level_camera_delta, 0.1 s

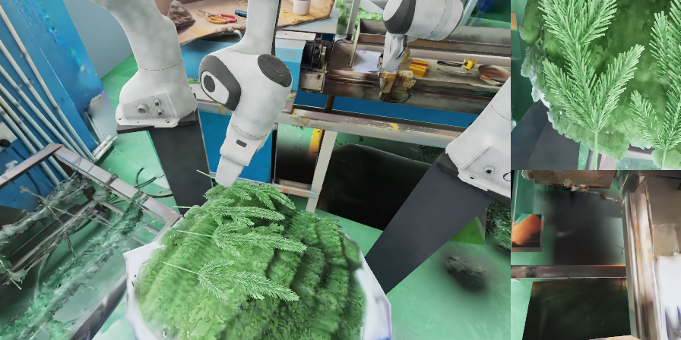R 426 427 867, -16 96 23, 30 -17 94, 54. L -55 494 456, -32 94 7, -30 -3 -95, 36. Camera 380, 0 75 67, 100 0 0

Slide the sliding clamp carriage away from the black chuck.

R504496495499500498524 L500500500500500500501
